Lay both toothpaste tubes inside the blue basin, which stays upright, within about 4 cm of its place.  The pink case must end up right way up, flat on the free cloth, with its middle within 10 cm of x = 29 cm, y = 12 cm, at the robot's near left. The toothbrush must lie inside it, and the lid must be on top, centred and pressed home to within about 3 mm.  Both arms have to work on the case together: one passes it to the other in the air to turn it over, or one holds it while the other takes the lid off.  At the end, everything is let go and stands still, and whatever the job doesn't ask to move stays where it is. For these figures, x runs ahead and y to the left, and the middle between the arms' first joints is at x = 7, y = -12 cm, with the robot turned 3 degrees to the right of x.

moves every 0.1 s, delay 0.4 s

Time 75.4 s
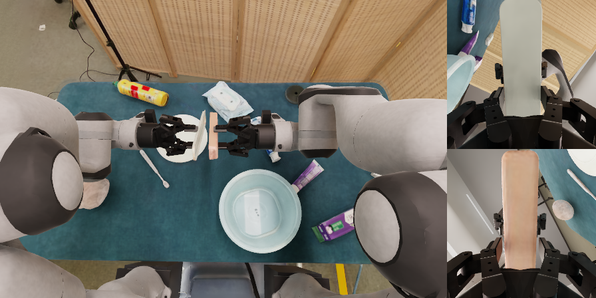C568 R491660324400501499501587450048e561563256 L478659323600496495499413550048e430564262

hold
L499503498500500503490
L498506496501500506490
L496514489502500514490
L495520481504501521490
L493527471505502530490
L492528464506504535490
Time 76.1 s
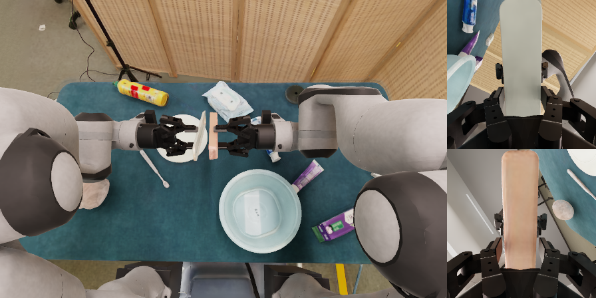C568 R491660324400501499501587450048e561563256 L478661323600498496501413550048e430563260

L491528461506504537490
L490527460506504538490
L490528460506505538490
L491529461505505538490
L491530462505506538490
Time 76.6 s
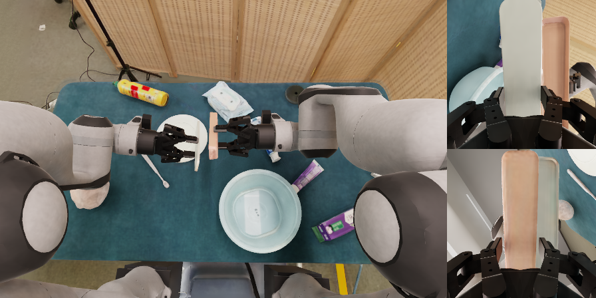C568 R491660324400501499501587450048e561563256 L476673316594534498531416545048e431557248

L491531464504506538490
L491532465504506537490
L491532466504506537490
L491532467504507537490
L491532468503507537490
